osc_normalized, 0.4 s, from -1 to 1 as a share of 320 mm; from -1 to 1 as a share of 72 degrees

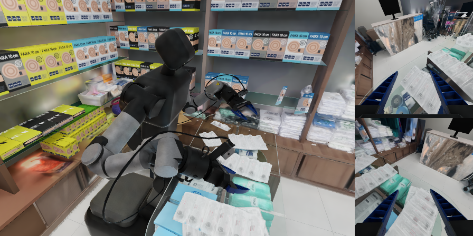R 411 -327 183, 76 41 -50, 54 -83 13, 87. L 435 230 166, 76 -51 -40, -58 -81 -8, 88. Camera 378 -844 693, -31 82 -48, 94 35 0

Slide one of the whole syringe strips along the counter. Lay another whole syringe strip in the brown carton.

[-0.047, -0.033, -0.060, -0.110, 0.089, 0.133, -0.46, 0.001, -0.166, -0.068, 0.068, 0.044, -0.175, -0.46]
